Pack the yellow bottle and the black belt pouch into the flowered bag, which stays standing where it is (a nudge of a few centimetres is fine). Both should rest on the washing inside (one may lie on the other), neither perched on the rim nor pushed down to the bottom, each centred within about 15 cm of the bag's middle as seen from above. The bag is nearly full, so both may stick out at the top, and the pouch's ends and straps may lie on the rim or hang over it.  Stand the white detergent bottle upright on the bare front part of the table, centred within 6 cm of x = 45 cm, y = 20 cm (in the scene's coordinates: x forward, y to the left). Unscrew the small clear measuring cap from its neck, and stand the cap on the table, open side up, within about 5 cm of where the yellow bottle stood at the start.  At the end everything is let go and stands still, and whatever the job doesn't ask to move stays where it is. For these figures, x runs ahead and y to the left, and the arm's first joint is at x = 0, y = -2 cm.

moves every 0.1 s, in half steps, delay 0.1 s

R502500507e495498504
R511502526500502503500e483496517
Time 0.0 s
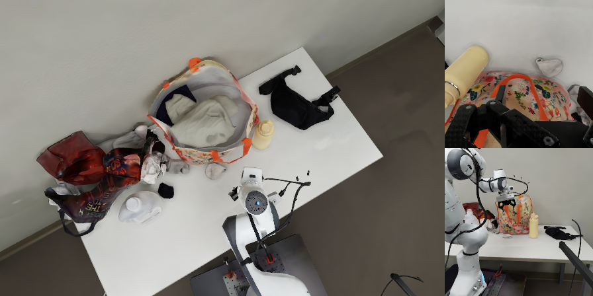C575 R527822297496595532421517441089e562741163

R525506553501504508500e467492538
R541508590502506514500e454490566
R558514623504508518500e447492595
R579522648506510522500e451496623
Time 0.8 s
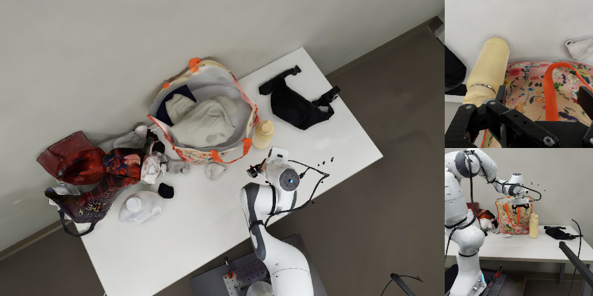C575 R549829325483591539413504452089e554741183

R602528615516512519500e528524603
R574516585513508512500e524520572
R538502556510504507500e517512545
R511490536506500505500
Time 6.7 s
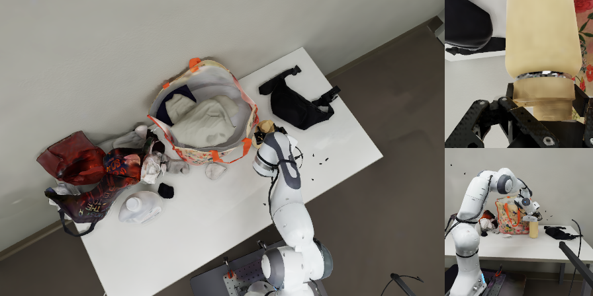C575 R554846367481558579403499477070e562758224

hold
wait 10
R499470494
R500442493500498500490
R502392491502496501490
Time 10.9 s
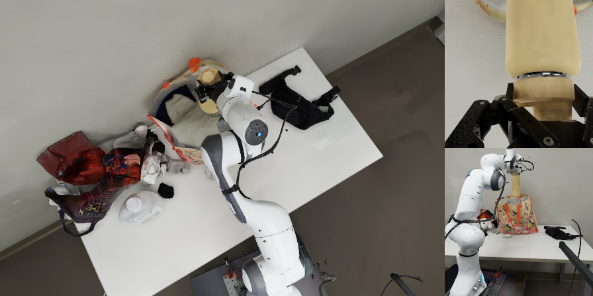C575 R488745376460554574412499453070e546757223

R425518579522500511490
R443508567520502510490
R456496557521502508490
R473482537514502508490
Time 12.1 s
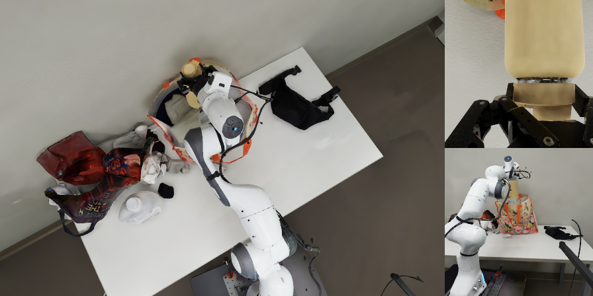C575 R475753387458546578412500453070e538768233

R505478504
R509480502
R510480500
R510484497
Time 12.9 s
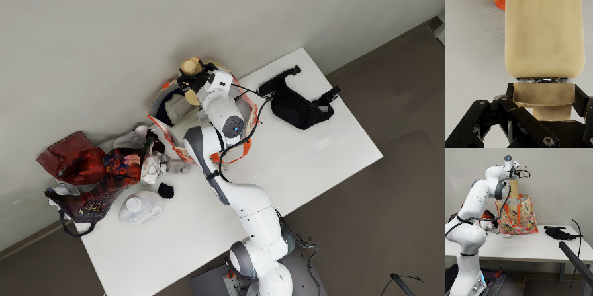C575 R475750388458544579412499453070e538770235

R502504497
R494512508504498501490
R487520520508500503490
R483526530510500507490
R478530533510500507490
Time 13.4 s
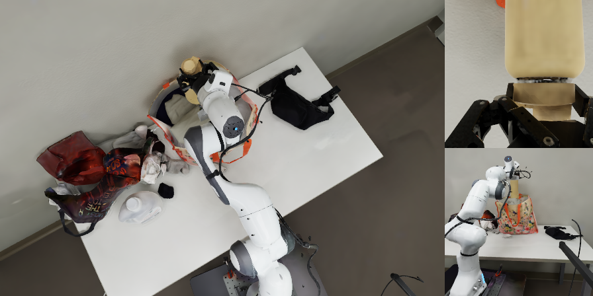C575 R475751390457542580412500453070e538771235

R479522525508498506490
R482508514506498505490
R488494506505498504490
R489488502
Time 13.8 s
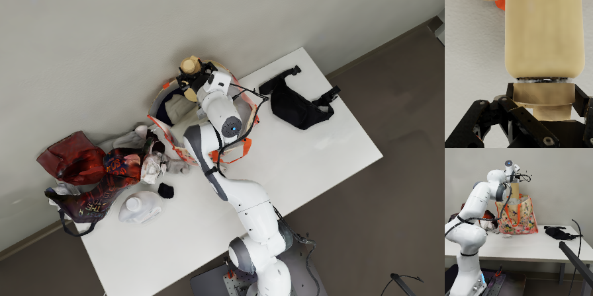C575 R474756393457540581412500453070e537773237

R490486500
R490490500
R490494500
R493498502
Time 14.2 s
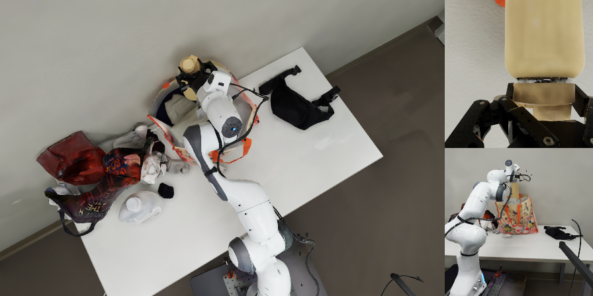C575 R473754393456538581412500453070e537773237

R495502504
hold
hold
hold
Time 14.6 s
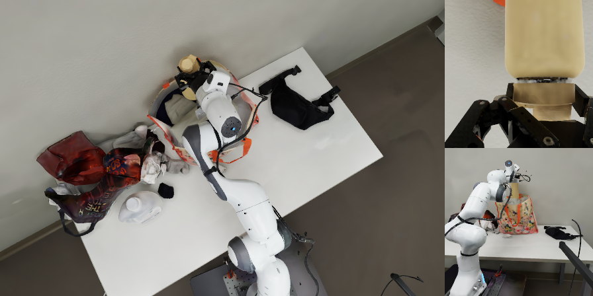C575 R472755393456538581412499453070e536774238

hold
hold
hold
hold
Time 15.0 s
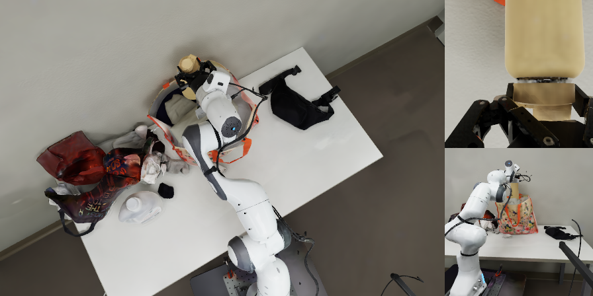C575 R472754393456537581412499452070e536775238

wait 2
R498528503497500498490
R496554509495500496490
R492584514492500494490
R493606517492500494490
R493618517492502494490
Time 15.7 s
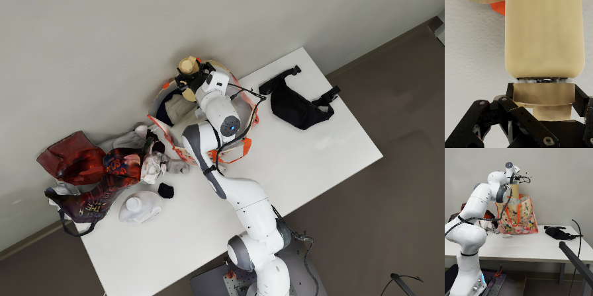C575 R471763395456540580412499452070e536776239

R495622514492502494490
R498622509492502494490
R502618504494502495490
R506600499495502496490
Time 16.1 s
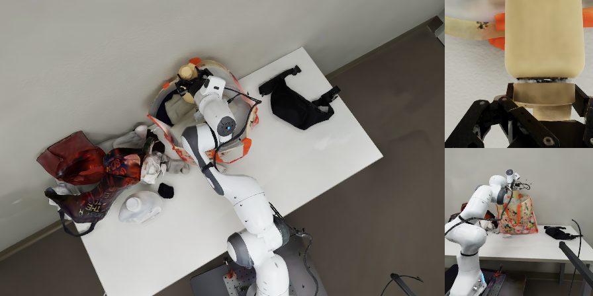C575 R469781398456544579412499452070e536779241

R510584497
R513566492
R516552492
R514534491
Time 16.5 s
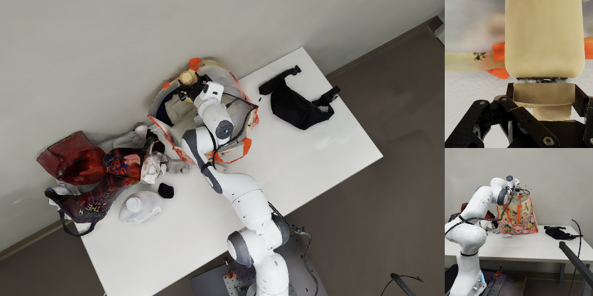C575 R468792398457544578412499452070e536780242

R513520490
R513510490
R513510490
R513510490
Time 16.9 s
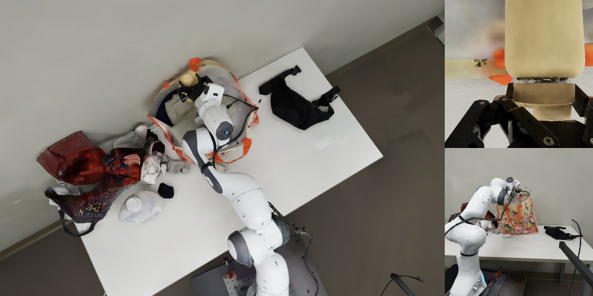C575 R469793399457544579412499452070e536780242

R513510490
R511510488
R508510489
R507510490
R505510494
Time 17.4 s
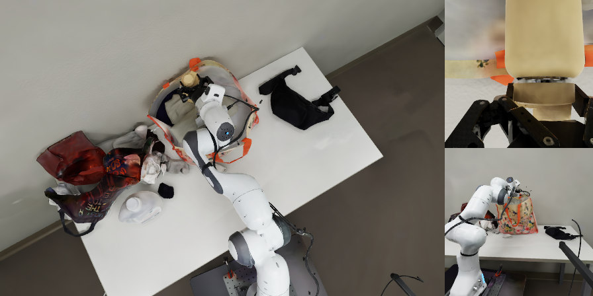C575 R470793398457544579412499453070e537778241

R502510497
R503510500
R502508501
R500508503
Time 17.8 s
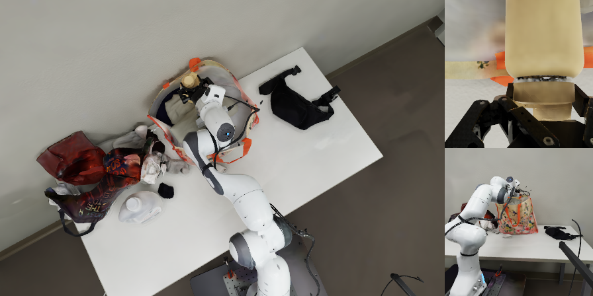C575 R470794397457545578412499453070e537777240

R500508503
R500508503500500497519
R500508503500500497519
R500508503498500499519
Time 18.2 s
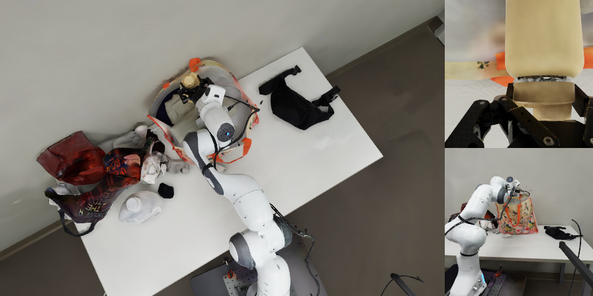C575 R471794397458545579412500453077e537777240

R496508502498500499512
R490506500
R488506499
R490506500
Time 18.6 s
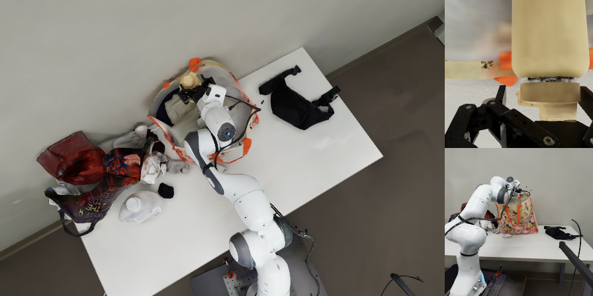C575 R471794397458545579412500453089e537777240

R493506500
R496506502
R500504503
R500502503
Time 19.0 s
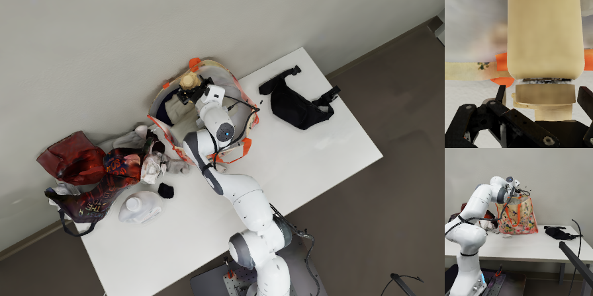C575 R470794397458546578412500452089e537777240

R499502504
R509480484
R520460463
R547428433
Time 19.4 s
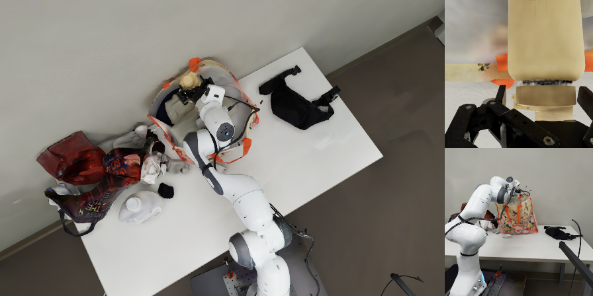C575 R470794397458546578412500452089e538775238

R571406403
R611412400
R643430404
R667464422497498490500
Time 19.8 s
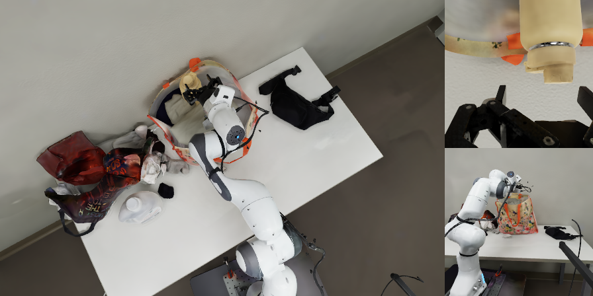C575 R484778389457543579412497453089e546765231

R675490438495496486500
R671506450493496485500
R665506458495496486500
R662510463495496486500
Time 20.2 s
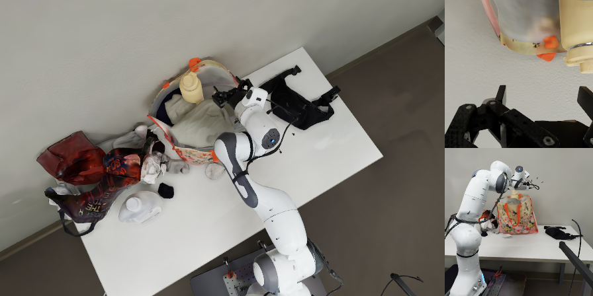C575 R513775385459547578411500454089e558756222

R658512468496494485500
R657520472496494485500
R657526477496494485500
R653536481495494484500
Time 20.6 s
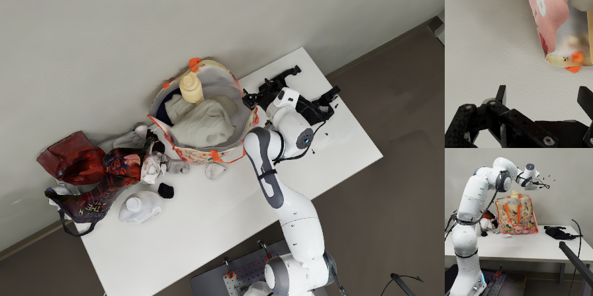C575 R540777384462551577412505453089e566755218

R650542486495494484500
R644552494496494482500
R642562503497494483500
R630584512497492483500
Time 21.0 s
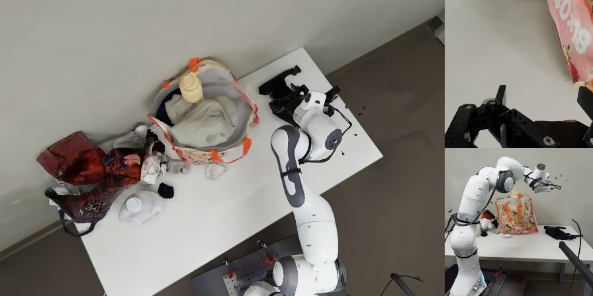C575 R565786382467558574413511452089e572756218

R623602516497492483500
R605622520497492483500
R591636522497492480500
R569646524497494480500
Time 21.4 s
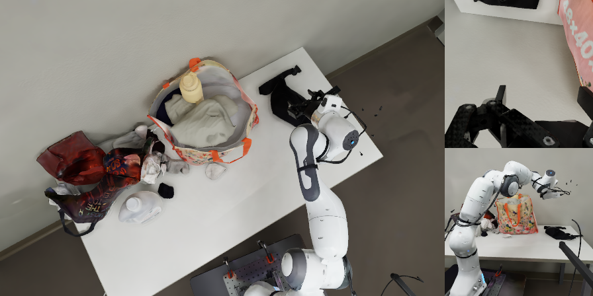C575 R584805383469564571415515450089e579761222

R558652526498494479500
R547654527500496480500
R539658529501496478500
R536660529501496478500
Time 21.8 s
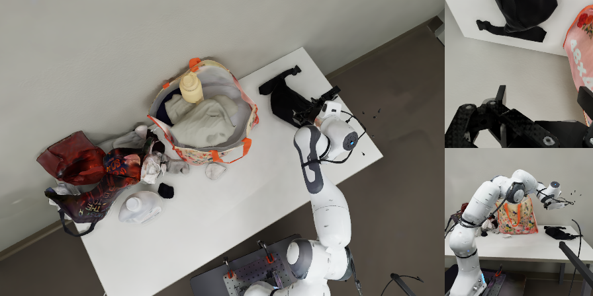C575 R592830385473569567418519447089e584769228

R535662526501498478500
R535652526501498478500
R534642528503498480500
R529606529503498482500
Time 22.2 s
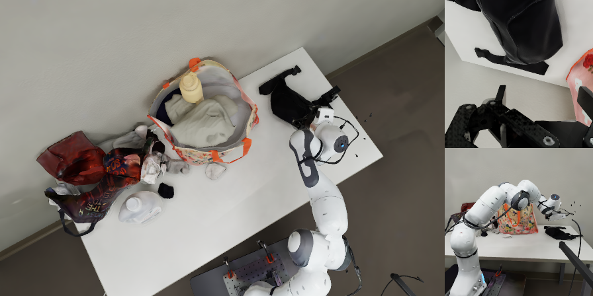C575 R597857386478573565420524445089e586779235

R524578528505498486500
R518536526506498489500
R513506522507498490500
R510490520508500493500
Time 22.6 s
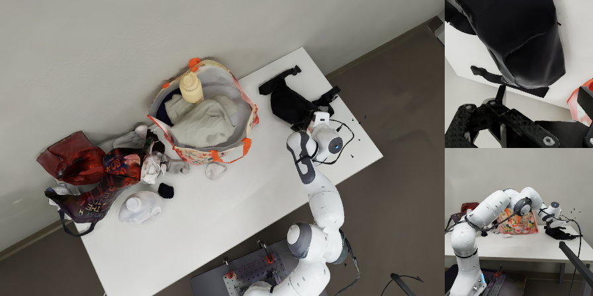C575 R599869387480575564421526444089e587786238

R507484515508500493500
R505486514506500495500
R504490511506500495500
R503492510504500495500
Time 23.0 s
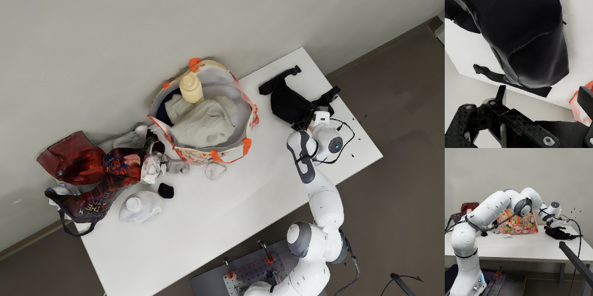C575 R600867389481574565422529445089e587786239

R502496507
hold
hold
hold
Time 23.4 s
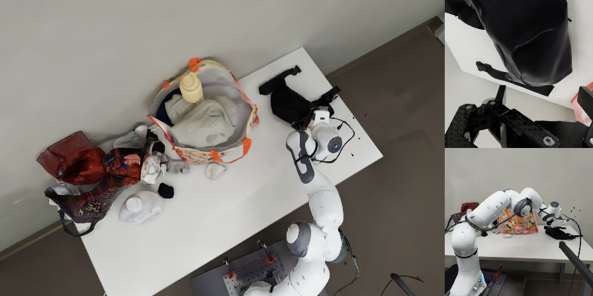C575 R600866389482573566422530445089e587786239

hold
hold
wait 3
R501522508
R505542521
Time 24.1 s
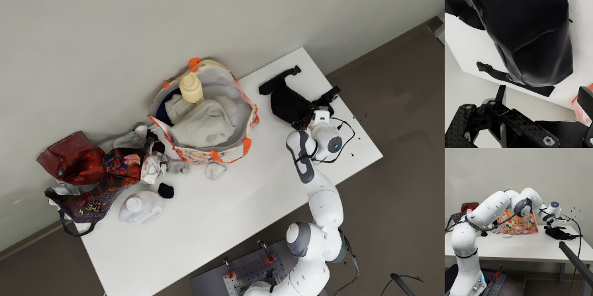C575 R600867390482573566422531445089e587788240

R508566533500498500500
R509580542
R510584547
R510580547
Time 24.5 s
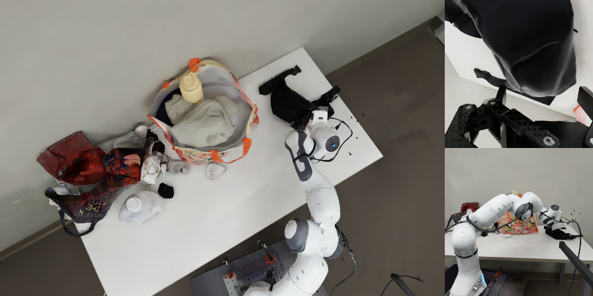C575 R601877393483574565423531445089e586796244

R508570546
R508562543
R507554540
R508548536
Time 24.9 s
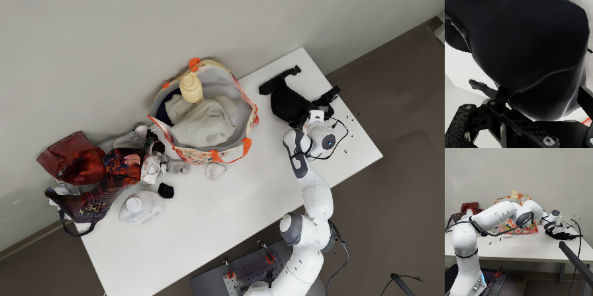C575 R601888399483574565423531445089e584809248

R508530526
R507516518
R507510508
R507512500
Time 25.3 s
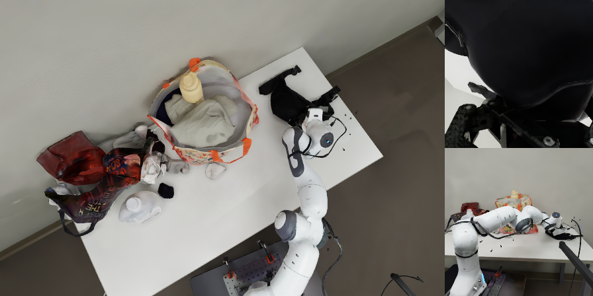C575 R602890402483573567423532445089e581818250

R505512496
R506512495
R505510494
R505510494
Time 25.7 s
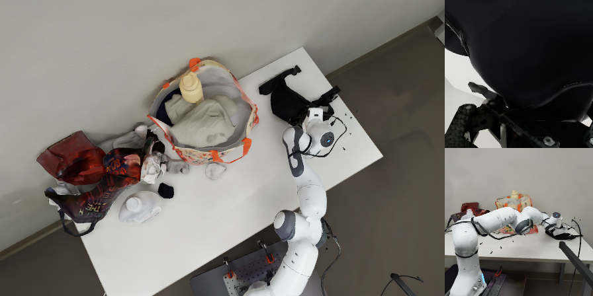C575 R602890403482573566423531445089e581820250

R504510495
R504510495
R504510495
R502508494
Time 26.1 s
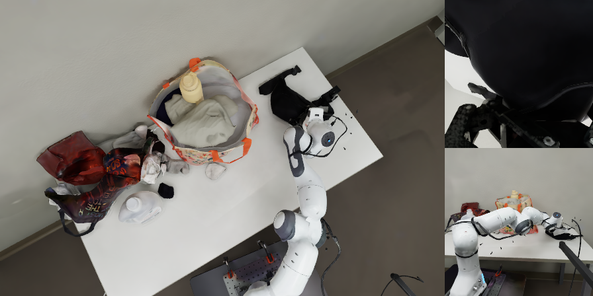C575 R602891403481573566423531444089e581820250

R502508494
R502508494500500500460
R502508494500500500460
R502510494500500500460
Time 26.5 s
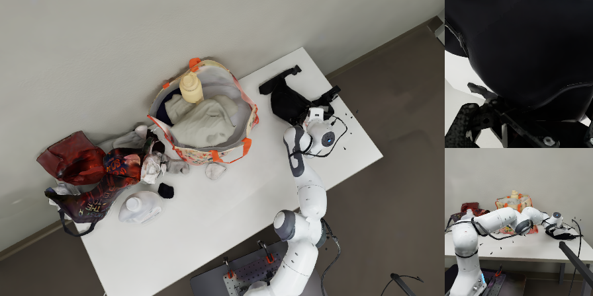C575 R602890403482573566423531444075e581820250

R502512494499500502460
R495514494499498502460
R489514494499498502460
R488514496499498502460
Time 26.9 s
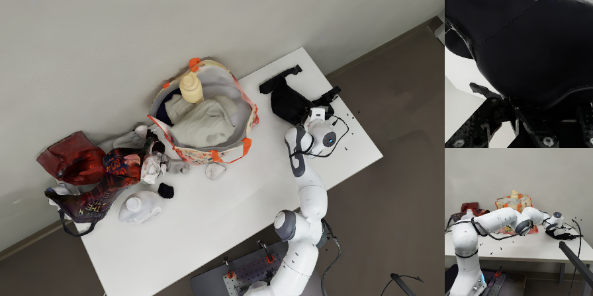C575 R604890403482573566423531445049e582820250

R488514496499498502460
R488514496499498502460
R488514496499498502460
R488514496
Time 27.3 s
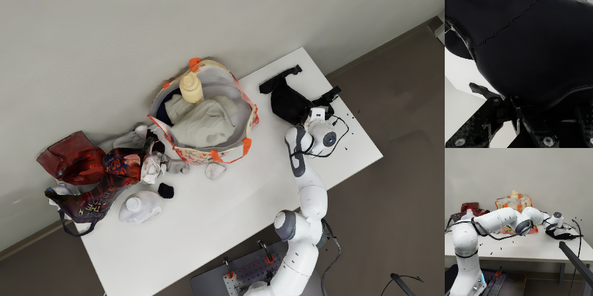C575 R604890402482573566423531444047e582820250

R488514496
R488514496
R488514496
R488514496
R488514496
R488514496
R488514496
R488514496
R488514496
R490514497
R488514496
R490514497
R490514497
R490514497
R490514497
R489492494
R489472494
R490446487499498502490
R489424482496496505490
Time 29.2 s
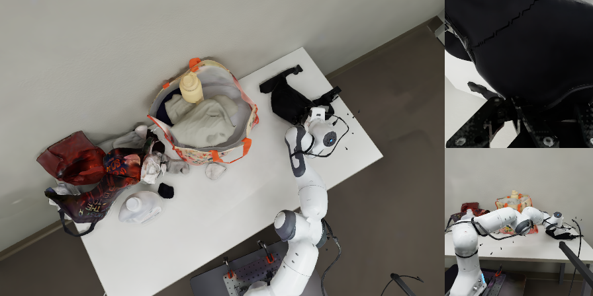C575 R604888403482573566423531444043e582819250

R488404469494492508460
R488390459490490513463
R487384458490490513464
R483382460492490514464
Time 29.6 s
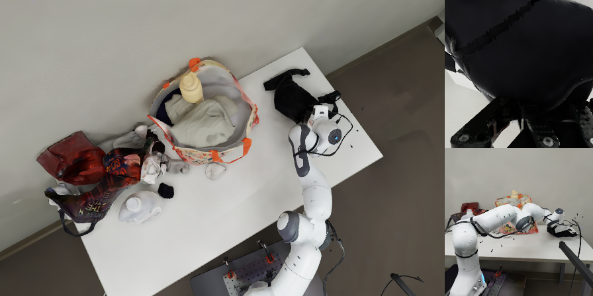C575 R605880400477575562424527440036e584812248

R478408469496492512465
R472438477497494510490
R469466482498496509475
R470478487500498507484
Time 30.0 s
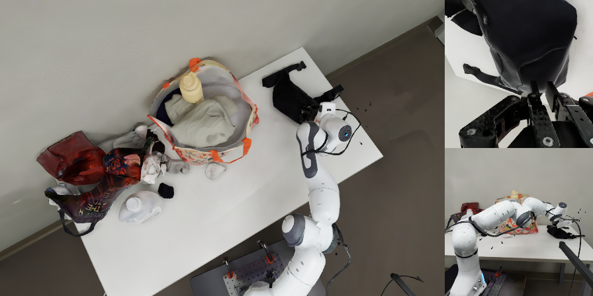C575 R606871397474576560426524438009e586805246

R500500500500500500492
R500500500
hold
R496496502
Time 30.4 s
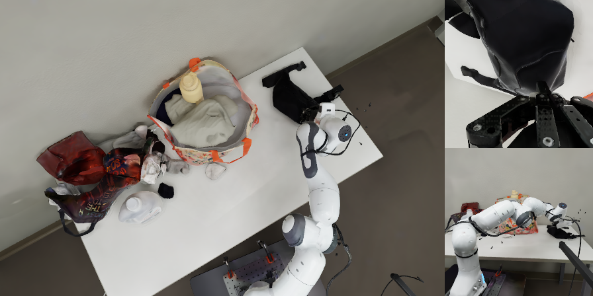C575 R606872397475576559426524438000e586805246

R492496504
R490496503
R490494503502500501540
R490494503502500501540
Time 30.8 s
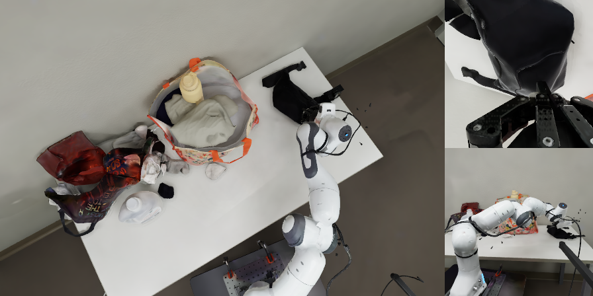C575 R606872397475576559426524438004e586805246

R490496503502500501540
R492496504502500501540
R493496502500500500540
R497496500500500500540
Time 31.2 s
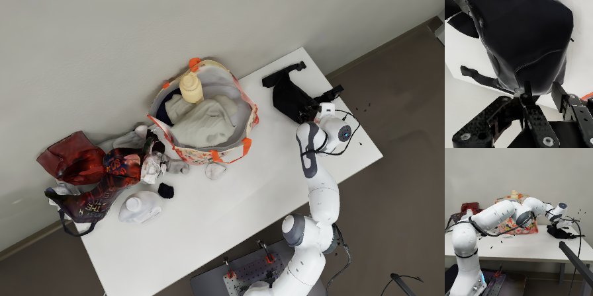C575 R605872397474576560425523438041e586805246

R502496501500500500540
R503496500501500498538
R504496501501500498528
R503496500500500500519
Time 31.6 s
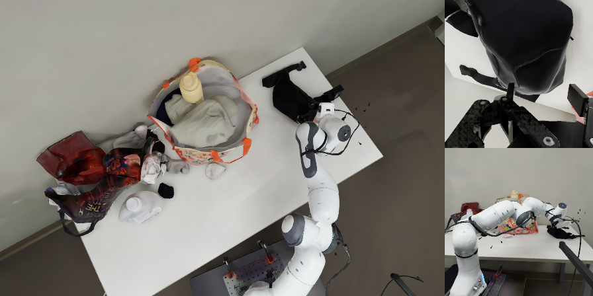C575 R605872397474576560426524438079e586805246

R501498498500500500510
hold
hold
hold
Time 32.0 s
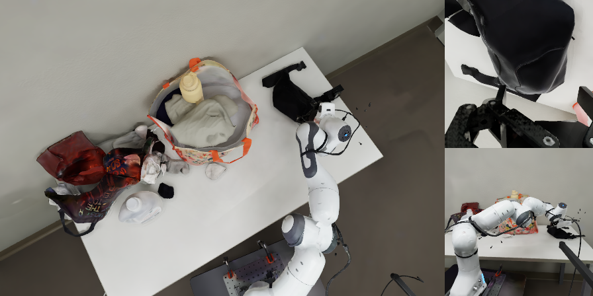C575 R605871397474576560426524438089e586805247

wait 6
R484516511510512500500
R469532522521524498500
R459550529524528498500
R453562527523528499500
R468560526517520500500
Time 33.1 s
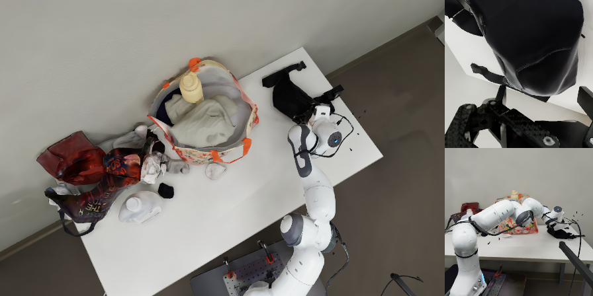C575 R602877401484569571420532450089e584805247

R487560528510514503500
R506558529506510505500
R517554535505508504500
R516556529505506504500
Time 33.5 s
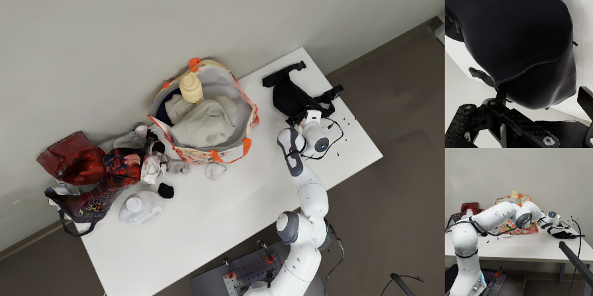C575 R600883403487566574418535455089e582810249

R509568519502504504500
R497566498
R488562476496502505500
R478560456488504506500
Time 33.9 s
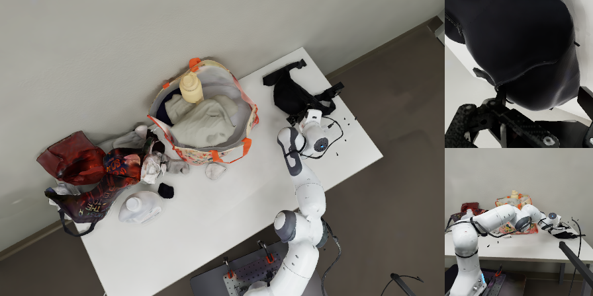C575 R601884405489564576417537458089e581813250

R468560436481504509500
R459560417469506512500
R451560404461508516500
R443560396455510517500
